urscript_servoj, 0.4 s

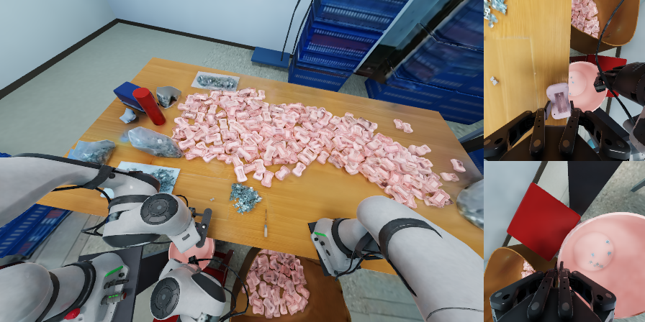R joints -48 -56 140 -104 59 135 -44, -61 136 -82, -8 -2 -100, 97 21 -9, 7. L joints 21 15 -81 -161 29 155 19, 111 150 24, -11 4 -99, -95 28 11, 46. Camera 81 -13 699, 44 -14 -89, -14 -99 8
servoj([-0.8318, -0.9831, 2.4498, -1.8089, 1.0218, 2.3539, -0.7683]) # right
rq_move(236) # right
servoj([0.3645, 0.2632, -1.4143, -2.8106, 0.4985, 2.7096, 0.3266]) # left
rq_move(123) # left

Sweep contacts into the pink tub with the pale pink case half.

servoj([-0.8318, -0.9831, 2.4493, -1.8085, 1.0217, 2.3528, -0.7683]) # right
rq_move(255) # right
servoj([0.3695, 0.2733, -1.4164, -2.8109, 0.4977, 2.7059, 0.3272]) # left
rq_move(122) # left
